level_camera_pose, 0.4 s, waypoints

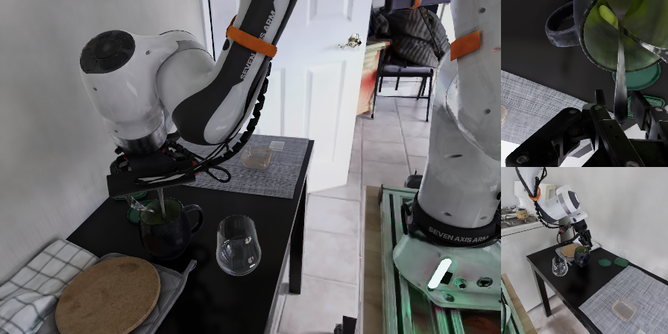R -209 398 573, -9 89 45, -97 2 -23, 32. Camera 542, -3 54 84, 100 5 0
R448599393491589545403502477032

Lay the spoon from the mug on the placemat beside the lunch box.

R446601394489589544403500476000
